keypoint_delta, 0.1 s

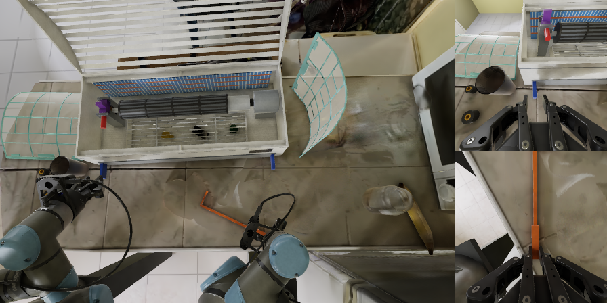R 94 833 -97, -2 100 1, 41 0 91, 16. L -452 770 79, -2 83 56, 100 0 4, 36. Camera 852, -5 98 21, 100 5 0

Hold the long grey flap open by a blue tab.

R500500500506500514493500485 L500500500505500500496500500
